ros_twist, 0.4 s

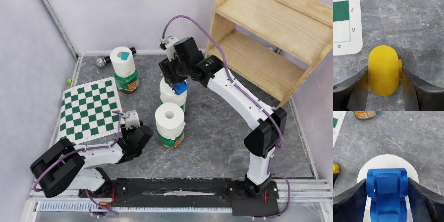R 387 19 262, 58 49 -65, 64 -77 -1, 56. L 250 194 27, 83 20 -53, 22 -98 -2, 42. Camera -161 11 951, 49 3 -87, 1 -100 -3

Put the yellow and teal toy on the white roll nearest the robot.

right_twist: {linear: {x: 0.007, y: 0.005, z: -0.027}, angular: {x: 0.00, y: -0.01, z: 0.00}}
right_gripper: {position: 0.015}
left_twist: {linear: {x: 0.000, y: 0.000, z: 0.000}, angular: {x: 0.00, y: 0.00, z: 0.00}}
left_gripper: {position: 0.000}
